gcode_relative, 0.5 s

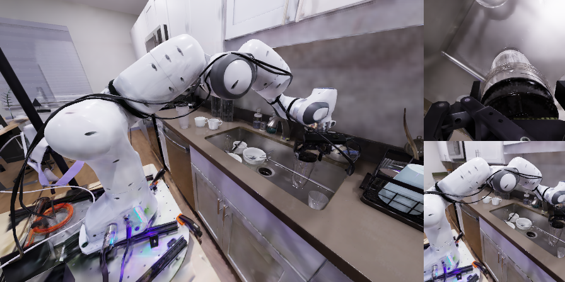R 757 -257 12, 9 -8 -99, -55 83 -11, 85. Camera 29 -416 412, 53 72 -45, 80 -60 -1

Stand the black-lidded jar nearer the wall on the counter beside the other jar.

G91 G1 X4.6 Y3.2 Z0.0 A0.0 B0.0 C0.0 S85.3
